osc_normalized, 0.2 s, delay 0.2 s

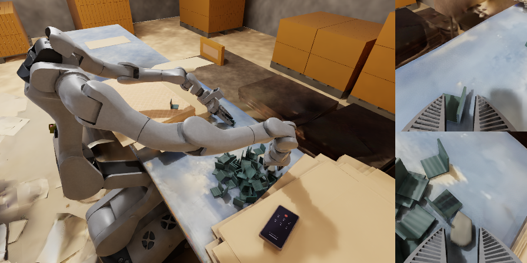R 666 -416 28, 32 23 -92, 75 -66 9, 48. L 732 -22 36, 53 -52 -68, -70 -72 0, 42. Camera -17 -832 839, 42 65 -63, 84 -54 0

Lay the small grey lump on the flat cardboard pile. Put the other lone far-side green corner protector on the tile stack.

[0.000, 0.000, 0.000, 0.000, 0.000, 0.000, 0.62, -0.004, -0.002, 0.003, 0.000, 0.000, 0.000, 1.00]
